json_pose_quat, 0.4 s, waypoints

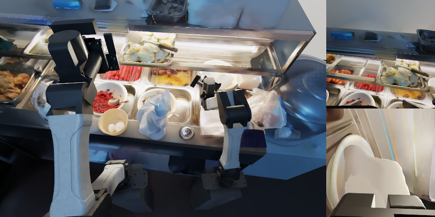R 533 -300 64, 90 -42 -15, 1 -32 95, 0. L 286 225 472, 98 0 -21, 0 -100 2, 74. Camera -164 47 842, 55 -1 -83, -4 -100 -2
{"right": {"position": [0.533, -0.300, 0.064], "rotation": [0.493, 0.691, 0.314, 0.425], "gripper": 0.000}, "left": {"position": [0.286, 0.225, 0.472], "rotation": [0.009, 0.777, 0.008, 0.629], "gripper": 0.074}}

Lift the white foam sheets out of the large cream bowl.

{"right": {"position": [0.535, -0.296, 0.074], "rotation": [0.497, 0.682, 0.308, 0.440]}, "left": {"position": [0.285, 0.224, 0.472], "rotation": [0.009, 0.777, 0.007, 0.630]}}
